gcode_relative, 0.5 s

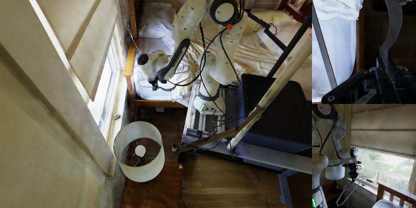R 350 -1 142, -13 -35 -93, -26 91 -31, 12. Camera 130 804 991, 17 -60 -78, -96 -27 0

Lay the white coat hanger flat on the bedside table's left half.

G91 G1 X-27.3 Y135.8 Z51.8 A1.9 B-12.1 C12.5 S0.0
